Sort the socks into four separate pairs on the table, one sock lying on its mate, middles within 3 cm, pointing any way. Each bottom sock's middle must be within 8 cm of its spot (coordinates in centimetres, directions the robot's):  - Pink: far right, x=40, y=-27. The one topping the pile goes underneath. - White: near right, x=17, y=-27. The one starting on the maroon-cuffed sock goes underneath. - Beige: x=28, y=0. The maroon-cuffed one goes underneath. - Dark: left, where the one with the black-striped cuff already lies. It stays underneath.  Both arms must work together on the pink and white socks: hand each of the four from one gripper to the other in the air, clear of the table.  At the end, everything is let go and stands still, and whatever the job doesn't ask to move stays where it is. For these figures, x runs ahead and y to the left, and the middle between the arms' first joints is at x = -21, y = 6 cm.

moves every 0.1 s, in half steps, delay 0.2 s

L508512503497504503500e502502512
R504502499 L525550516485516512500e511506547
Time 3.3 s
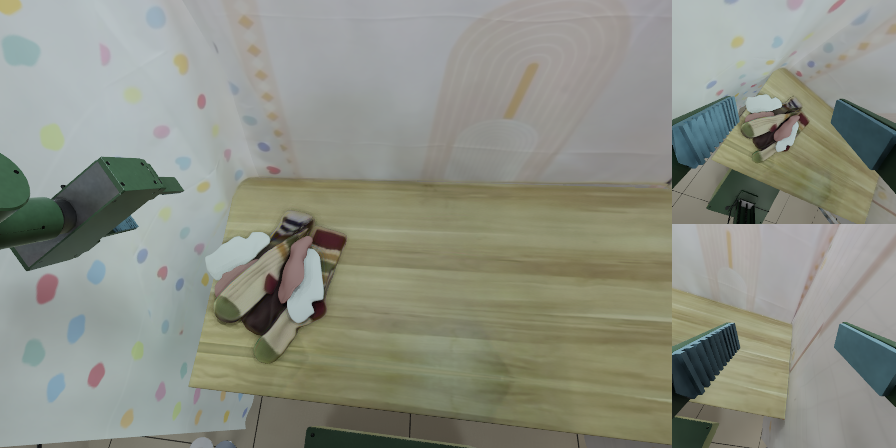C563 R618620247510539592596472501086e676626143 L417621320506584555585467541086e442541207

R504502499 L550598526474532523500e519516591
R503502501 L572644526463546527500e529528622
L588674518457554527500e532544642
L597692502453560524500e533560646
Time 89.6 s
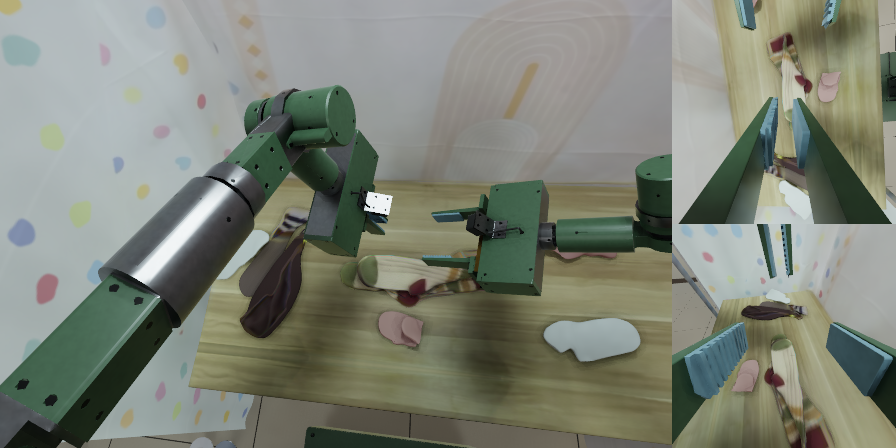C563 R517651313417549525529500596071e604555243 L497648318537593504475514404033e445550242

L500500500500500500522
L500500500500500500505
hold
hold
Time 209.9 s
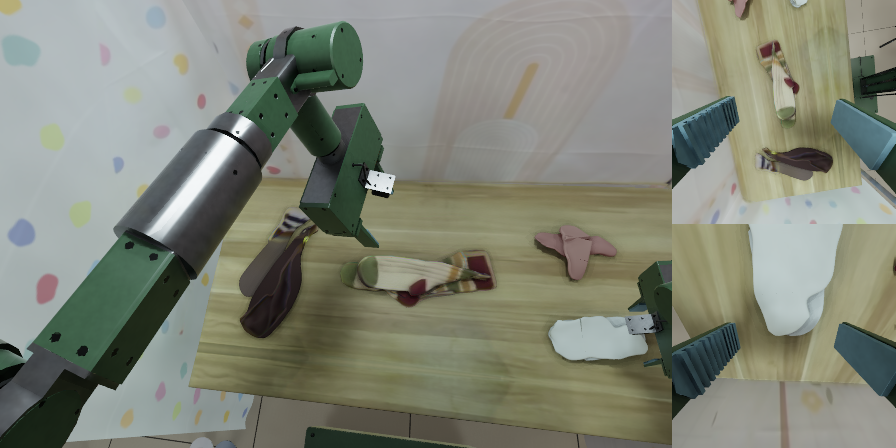C563 R607689280512599500505500600085e585548236 L498639318533594491471501404086e446554249

hold
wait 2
L494510500498496501500e498500501
L477536502495482504500e498500501
L452570503493464509500e499500498
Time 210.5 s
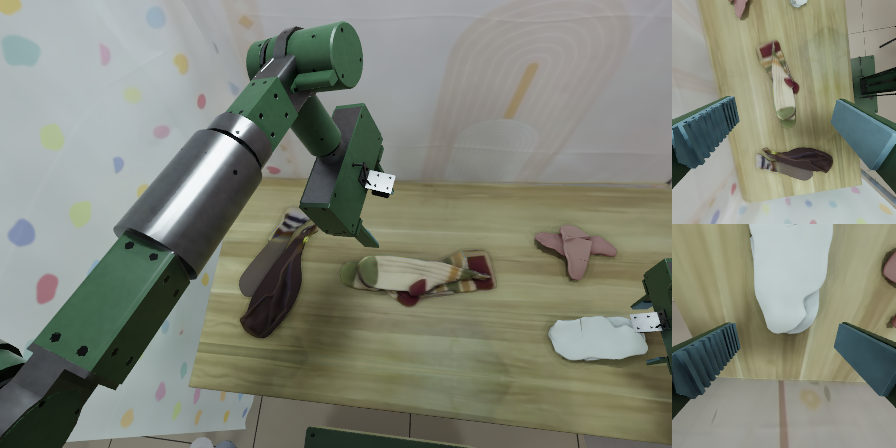C563 R607689280511599500505499600085e588547234 L497640318533594490472500404086e446554249

L425600500490448512500e499500498
L400620491489436517500e500500500
L378628477489428521500e500500500
L362628462490424523500e500500500
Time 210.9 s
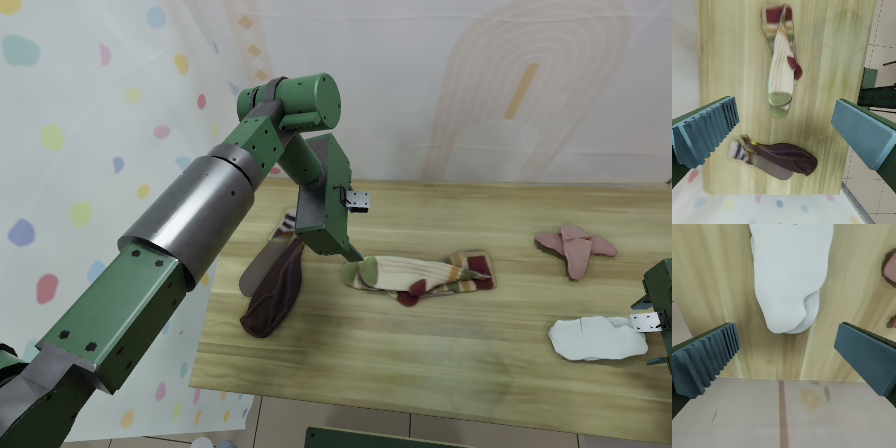C563 R607689280511599500505499600085e588547234 L483660317527596495509492401086e446554249

L350618448491424522500e501502502
L349602435494426524500e498500501
L360582429496434523500e498500501
L378562431499446520500e500500500
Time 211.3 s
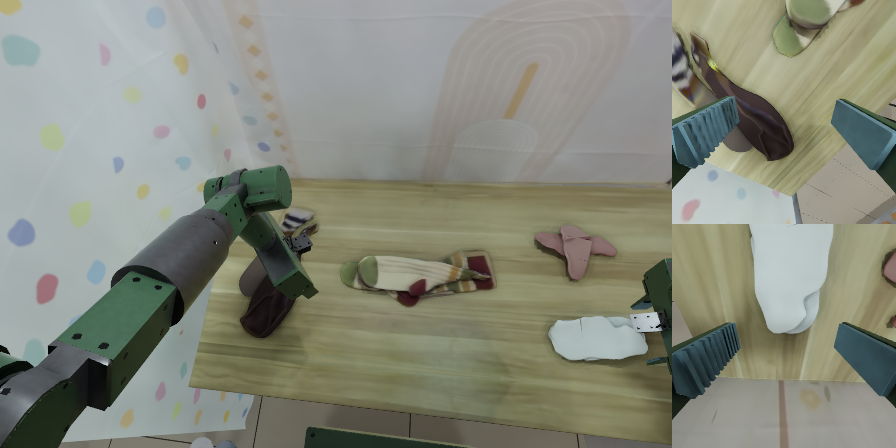C563 R607689280511599500505499600085e588547234 L452685307512599500563492422086e446554249

L405542442499458515500e500500500
L445522463499476509500e500500500
L480508486500492504500e500500500
hold
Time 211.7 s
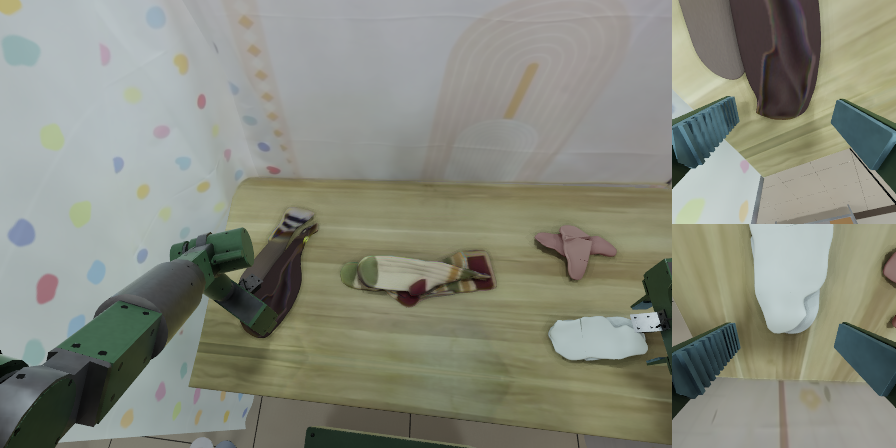C563 R607689280511599500505499600085e588547234 L432695295500600500584500445086e446554249

hold
hold
hold
L501510497500502500500
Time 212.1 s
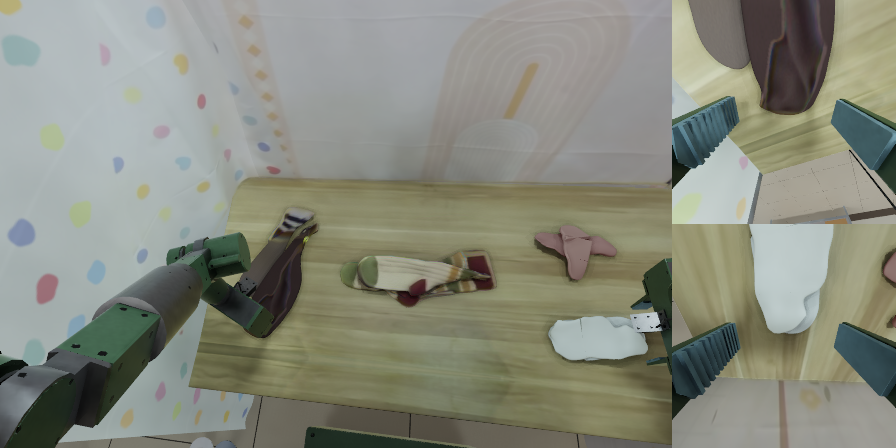C563 R607689280511599500505499600085e588547234 L431695295499600500584501446086e446554249

L500518496500504500500
L500520496500504500500
L500518496500504500500
L500518496
L500514496500502500500
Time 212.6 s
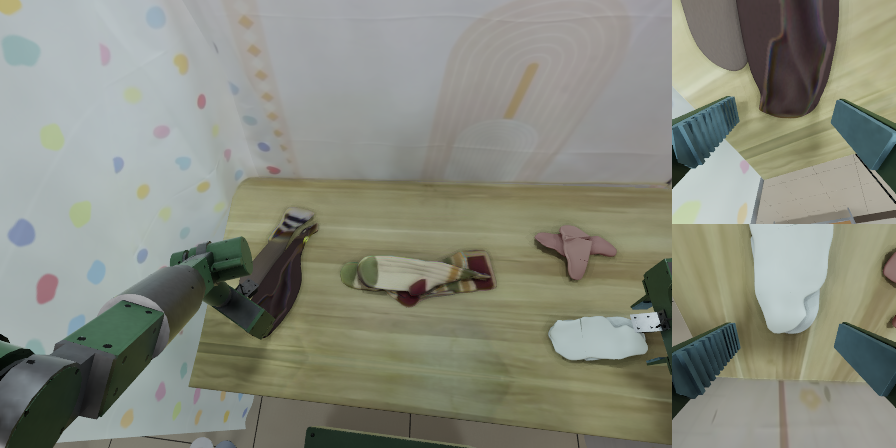C563 R607689280511599500505499600085e588547234 L431698295499600501583501444086e445555251

L499512498
L500512500
L500512500
L499512498
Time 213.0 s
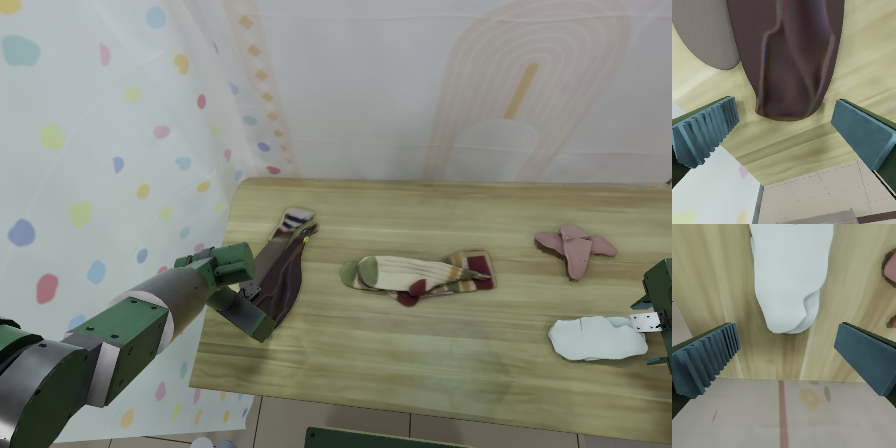C563 R607689280511599500505499600085e588547234 L431701295499600501582501443086e445556253

L500510500
L500508500
L500508500
L500508500
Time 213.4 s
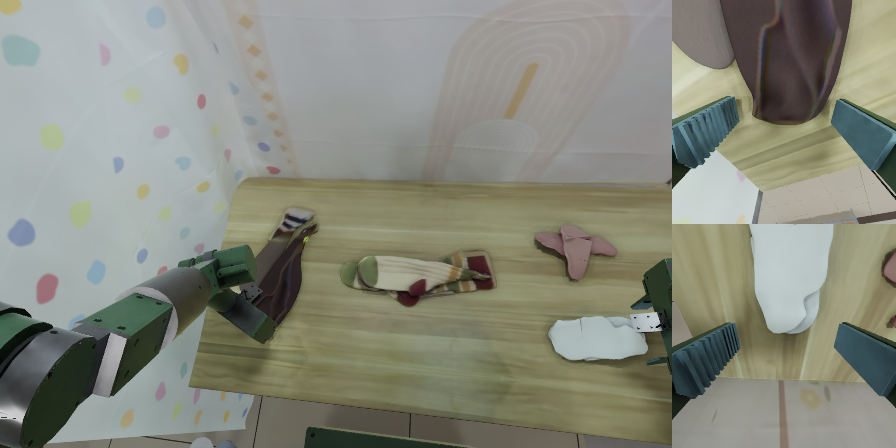C563 R607689280511599500505499600085e588547234 L431703294499600501582501443086e445557255

L500506500
L500506500
L502506499
L501506497
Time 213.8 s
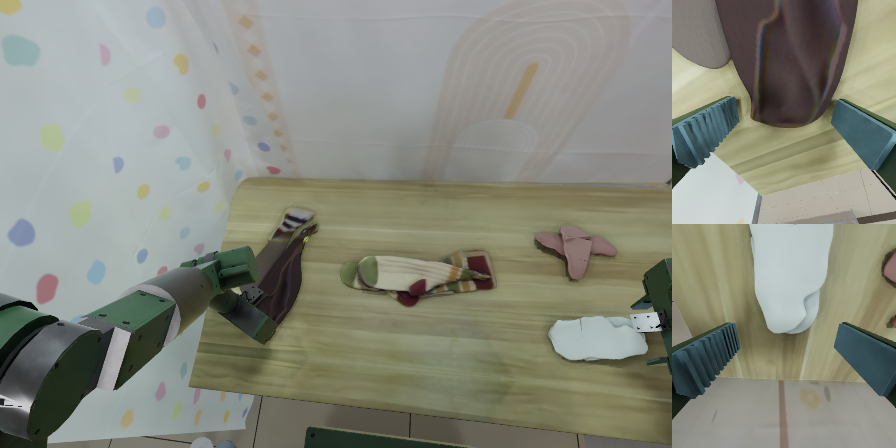C563 R607689280511599500505499600085e588547234 L431704294499600501582501443086e445558256

L499508498
L500508500
L500506500
L500506500
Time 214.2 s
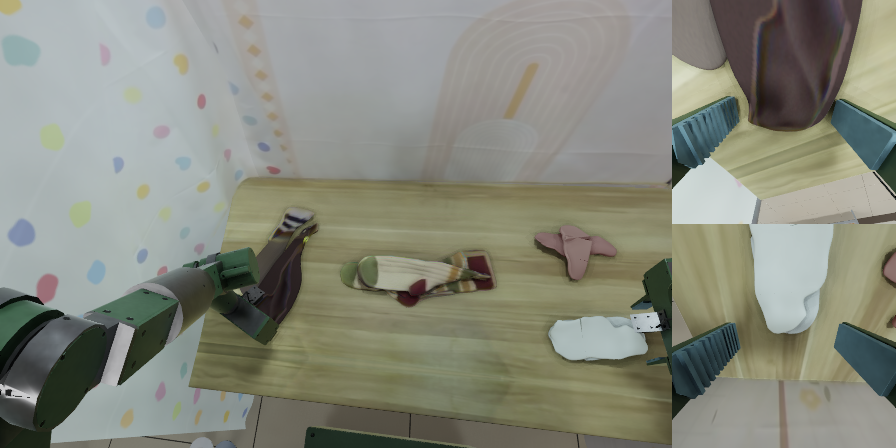C563 R607689280511599500505499600085e588547234 L431706294499600501582501443086e445559257

L500506500
L500504500500500500495
L500502500499500498495
L500500500499500498493
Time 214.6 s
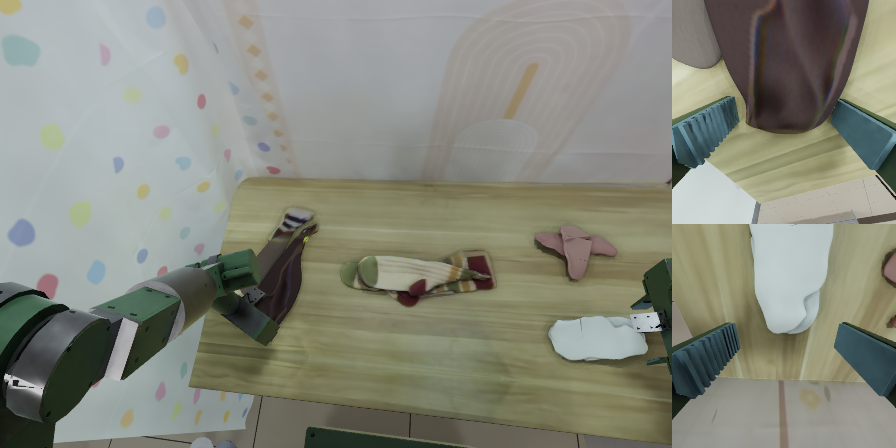C563 R607689280511599500505499600085e588547234 L431707294499600501582501443083e445559258

L500500500500500500493
L500500500500502500493
L500500500500500500493
L500500500500500500495
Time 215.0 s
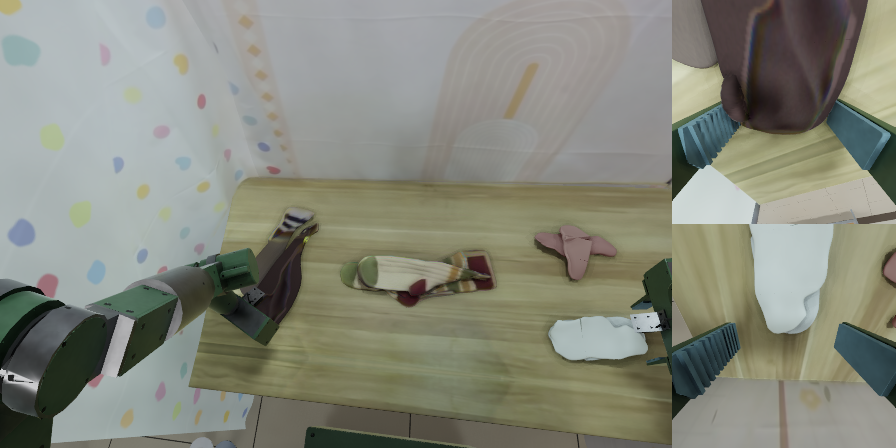C563 R607689280511599500505499600085e588547234 L431707294500600501582501443077e444559258

L500500500500500500495
L500500500500500500506
hold
hold
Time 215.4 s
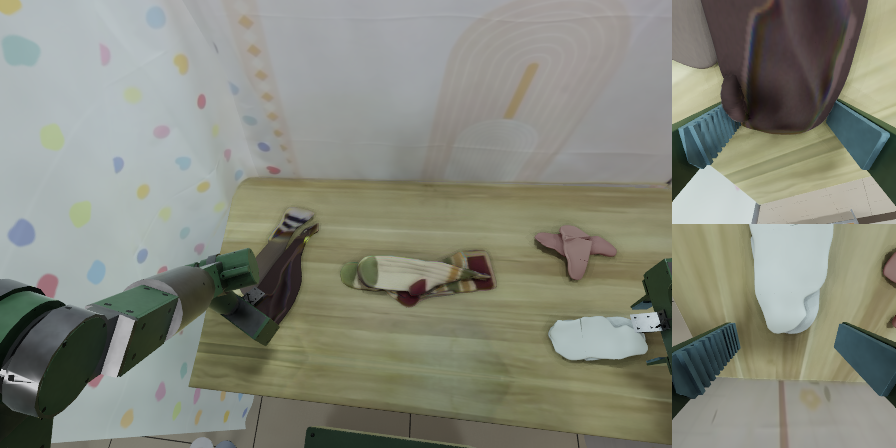C563 R607689280511599500505499600085e588547234 L431707294500600501582501443077e444559258

hold
L507496508
L514490514500502500500
L515488516
L512490515500504500500
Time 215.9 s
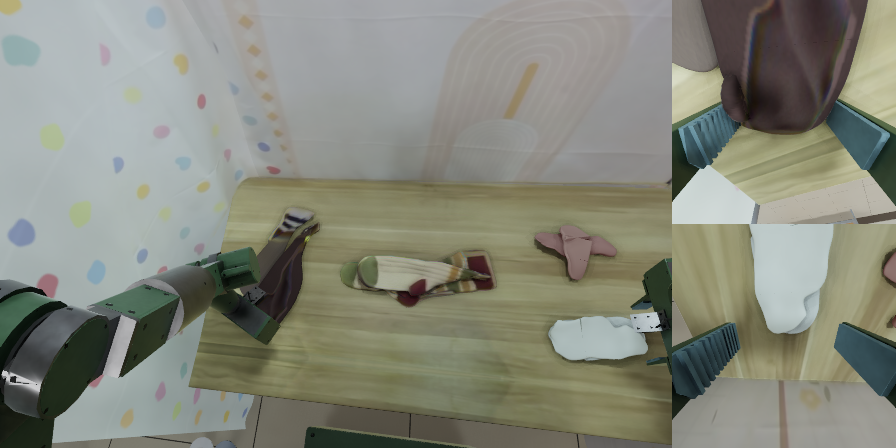C563 R607689280511599500505499600085e588547234 L432706295500600500582500442077e445560258

L511490513
L511492511
L508494510
L507494508
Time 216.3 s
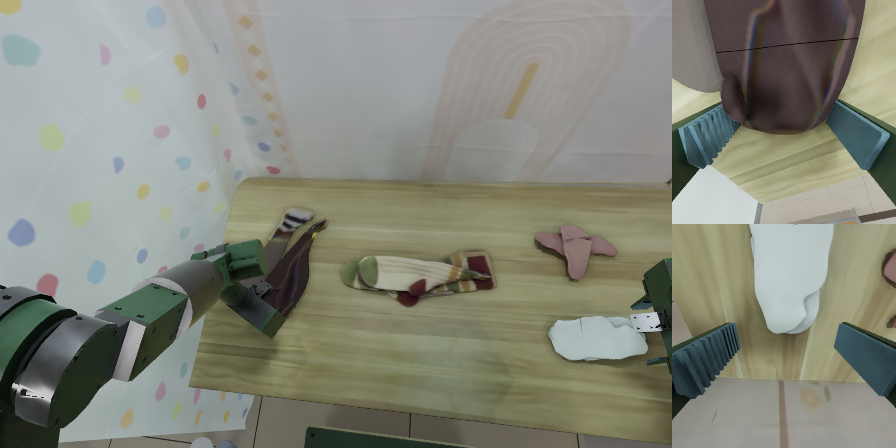C563 R607689280511599500505499600085e588547234 L435704298500600500581500441077e447560257

L507494508500502500500
L508494510
L507494508
L507496506
